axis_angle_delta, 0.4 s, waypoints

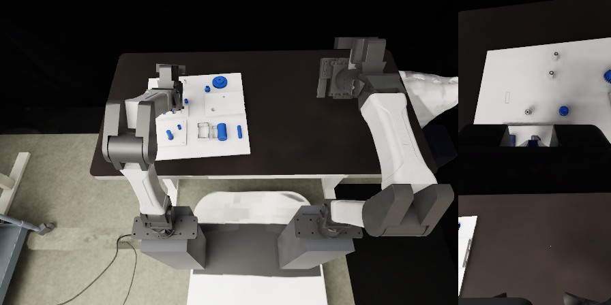R 335 -250 237, 77 1 -64, 0 -100 -1, 72. L 434 260 49, 68 16 -72, 6 -99 -16, 10. Camera -192 38 848, 47 1 -88, 0 -100 -2

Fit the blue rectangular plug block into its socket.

right position: 0.0 0.0 0.0; rotation: -0.15 0.75 0.65 0.1; gripper: 7.3
left position: -0.2 0.0 -1.6; rotation: 0.03 1.00 -0.02 2.5; gripper: 0.0
